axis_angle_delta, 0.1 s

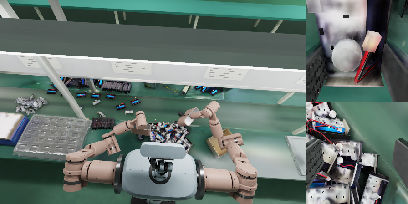R 455 -140 170, 29 39 -87, 79 -61 -1, 65. L 344 140 38, -9 2 -100, -10 -100 -1, 42. Camera -125 34 1286, 54 2 -84, 7 -100 2

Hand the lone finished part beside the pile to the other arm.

right position: 0.1 -0.2 0.0; rotation: 0.91 -0.08 -0.41 0.2; gripper: 6.4
left position: 0.5 1.2 2.1; rotation: 0.10 0.07 0.99 14.0; gripper: 0.0
